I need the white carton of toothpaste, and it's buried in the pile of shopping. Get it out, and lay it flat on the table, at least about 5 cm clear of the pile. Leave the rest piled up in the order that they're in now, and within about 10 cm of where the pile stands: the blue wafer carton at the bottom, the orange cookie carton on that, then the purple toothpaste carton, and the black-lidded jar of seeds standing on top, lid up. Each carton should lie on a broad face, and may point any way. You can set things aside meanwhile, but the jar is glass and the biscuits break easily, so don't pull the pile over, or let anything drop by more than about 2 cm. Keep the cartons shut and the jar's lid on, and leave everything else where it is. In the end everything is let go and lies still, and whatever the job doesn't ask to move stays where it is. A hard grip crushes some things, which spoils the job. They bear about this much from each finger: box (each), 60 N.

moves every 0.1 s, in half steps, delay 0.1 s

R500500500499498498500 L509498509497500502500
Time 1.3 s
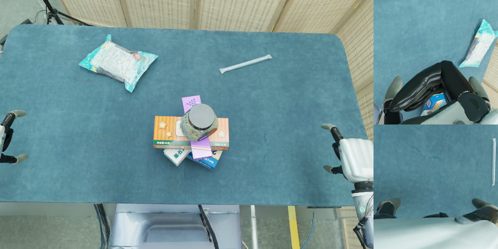C570 R603660290475587542484454587104e617588213 L398656297538580546509448585102e380585220

R498500501 L517494520495500503500
R492500503498490497500 L540484545493502505500
R488500504495486493500 L554480562493502507500
R481498508495480489500 L579470577490502507500
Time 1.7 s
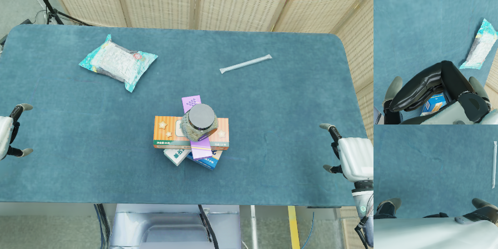C570 R601660291475589539479455587104e617586214 L405654304534584542512452587102e381581226

R471498511495476489500 L589468584489502508500
R462498515494472487500 L603462584489502505500
R456498517491470487500 L604464578489502505500
R453496521491468484500 L612462568487502506500
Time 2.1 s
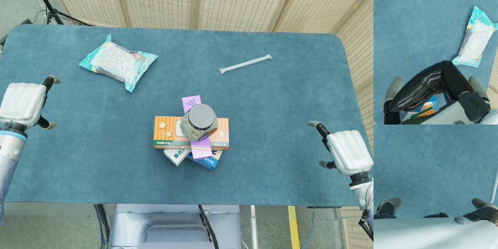C570 R595660293476592532462461584104e616582219 L421649319528589535515459590102e385576239

R451494520491468484500 L614462561489502508500
R448494520491468484500 L624458547487502506500
R449496521491468484500 L626460536487502506500
R449496521491468484500 L633460518486502508500
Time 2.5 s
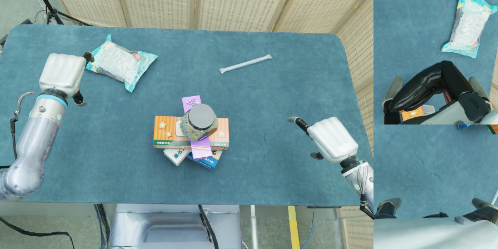C570 R584659298481596519438473574104e614574228 L447640331521594526520470593102e401569258

R451496520491468484500 L632460507487502509500
R451496520491468484500 L630460489487502509500
R451496520491468484500 L627462476487502509500
R452494522492468486500 L626464460487502509500
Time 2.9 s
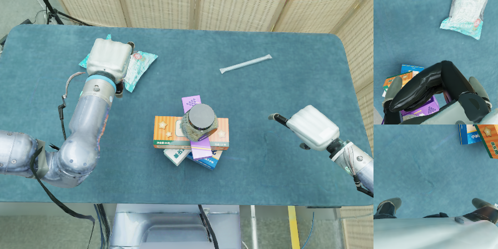C570 R574659302487599509421484559104e609567236 L472632330513598516523481596102e423562269

R453496521494468485500 L622466448487502509500
R461496518494470485500 L616472435487502509500
R466496514494472485500 L611474429487502509500
R478498511496478488500 L596482427488502511500
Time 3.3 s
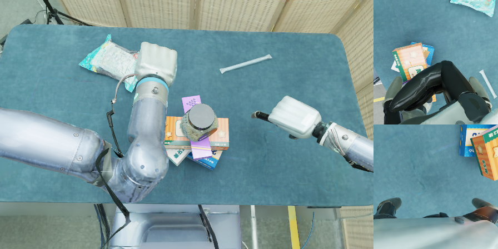C570 R566658305494600503411494544104e605564243 L493627320507599508524490596102e443558272

R483498507496482491500 L582488432490502510500
R492500503497488495500 L551500451490500507500
R494500502499492496500 L530506469493500505500
R499504498 L511506487
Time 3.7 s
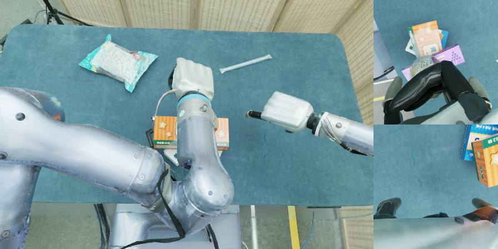C570 R563657306500600500406500534104e601562247 L507625308501600501525499597102e460556269

L507502495
hold
hold
hold
